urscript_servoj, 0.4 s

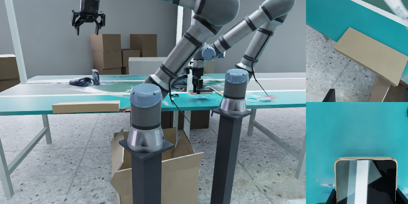R joints -66 -69 -150 -51 90 -35, 286 -324 55, 0 0 -100, 85 -52 0, 75. L joints -44 -53 -110 -86 70 41, 376 364 424, 48 -1 -88, 0 -100 1, 88. Camera -607 744 432, 75 -58 -31, -61 -79 1
servoj([-1.1600, -1.2112, -2.6127, -0.8912, 1.5754, -0.6169]) # right
rq_move(36) # right
servoj([-0.7757, -0.9313, -1.9220, -1.4975, 1.2182, 0.7206]) # left
rq_move(0) # left

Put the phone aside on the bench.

servoj([-1.2366, -1.1509, -2.6657, -0.8986, 1.5753, -0.6671]) # right
rq_move(153) # right
